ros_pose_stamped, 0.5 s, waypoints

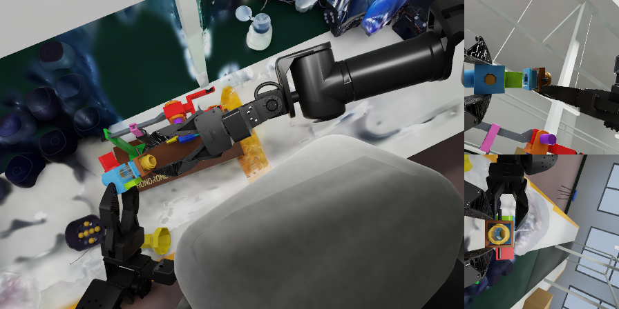R 301 144 282, -3 97 -24, 94 11 33, 37. L 285 229 248, 79 -34 51, 34 -45 -82, 36. Camera 145 34 873, 19 -7 -98, -34 -94 0
right_pose: {position: {x: 0.3008, y: 0.1439, z: 0.2821}, orientation: {x: -0.442, y: -0.651, z: -0.498, w: 0.365}}
right_gripper: {position: 0.0373}
left_pose: {position: {x: 0.2854, y: 0.2290, z: 0.2481}, orientation: {x: -0.327, y: 0.369, z: -0.787, w: 0.371}}
left_gripper: {position: 0.0359}

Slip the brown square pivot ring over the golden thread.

right_pose: {position: {x: 0.3012, y: 0.1505, z: 0.2788}, orientation: {x: -0.440, y: -0.652, z: -0.499, w: 0.364}}
right_gripper: {position: 0.0000}
left_pose: {position: {x: 0.2854, y: 0.2292, z: 0.2481}, orientation: {x: -0.328, y: 0.370, z: -0.786, w: 0.371}}
left_gripper: {position: 0.0000}
